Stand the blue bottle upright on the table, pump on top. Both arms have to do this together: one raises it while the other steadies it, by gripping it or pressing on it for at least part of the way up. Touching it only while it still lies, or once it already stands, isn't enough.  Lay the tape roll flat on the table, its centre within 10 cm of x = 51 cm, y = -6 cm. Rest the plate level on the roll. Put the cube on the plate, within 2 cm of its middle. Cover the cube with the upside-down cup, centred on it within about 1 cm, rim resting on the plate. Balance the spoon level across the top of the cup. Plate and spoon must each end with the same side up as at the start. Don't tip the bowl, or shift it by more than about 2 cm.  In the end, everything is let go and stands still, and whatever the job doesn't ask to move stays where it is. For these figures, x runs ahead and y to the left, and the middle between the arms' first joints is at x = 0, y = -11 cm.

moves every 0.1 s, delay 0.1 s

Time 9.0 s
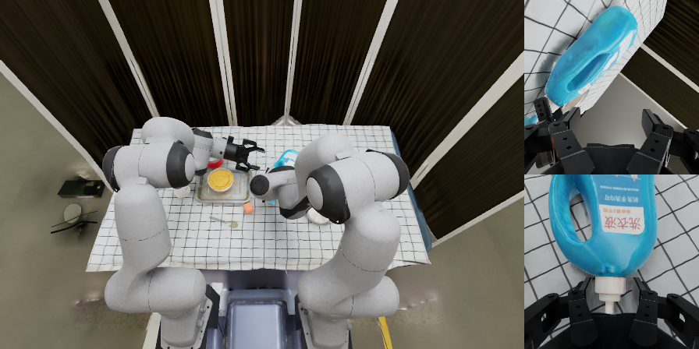C559 R518774391521590538588500453040e553627321 L502747416595527488529423557070e434643341

R500498500500499500467
R500498500500499500468
R500498500500499500468
R500498500
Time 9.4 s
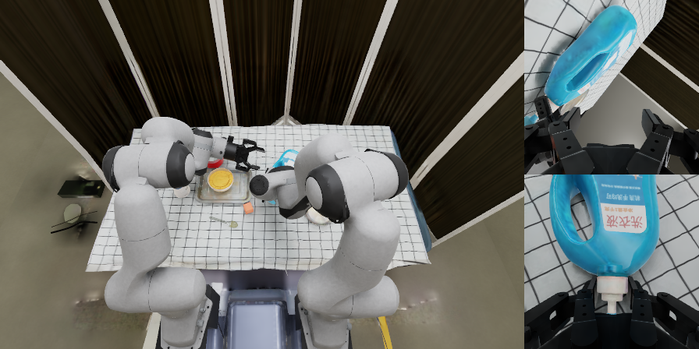C559 R518774391521590538588500453032e553627321 L502746416595527488529423557070e434643341

R500498500
R500498500
R500498500
R500495499499500501490
R499491499497500502490
R497481498493502505490
R495471497489503507490
R494460497486505510490
R496461495489504509490
